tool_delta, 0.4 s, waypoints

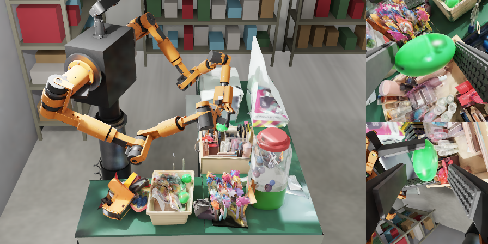R 154 1057 1530, 25 71 66, -33 70 -63, 49. L 168 1099 1569, -12 67 -73, -83 34 45, 63. Camera 1317, 0 56 83, 100 0 0

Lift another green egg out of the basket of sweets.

R497558457481482454502 L486496459498494497495
